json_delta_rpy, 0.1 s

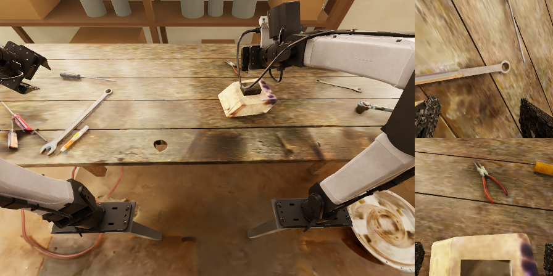R 460 -183 187, 77 11 -63, 13 -99 -1, 93. L 350 473 209, 55 13 -83, 76 -49 43, 65. Camera -89 0 555, 54 -2 -84, -2 -100 1

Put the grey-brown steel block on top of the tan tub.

{"right": {"grip": 1.00}}
